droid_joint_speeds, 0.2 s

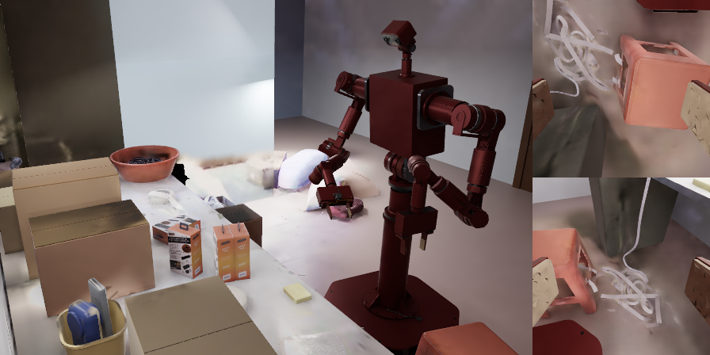R joints 118 -85 -129 -76 72 47 -63, 343 58 80, 21 88 -42, 97 -24 0, 74. L joints 73 84 -69 -122 -12 129 63, 257 401 82, 0 0 -100, -100 1 0, 74. Base. Head 0 41. Camera 1304 1579 889, -36 -87 -34, -92 38 0

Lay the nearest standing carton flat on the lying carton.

[0.00, 0.00, 0.00, 0.00, 0.00, 0.00, 0.00, 0.00, 0.00, 0.00, 0.00, 0.00, 0.00, 0.00, 0.00, 0.00, 0.050, -0.003, 0.01, 0.00, 0.00]
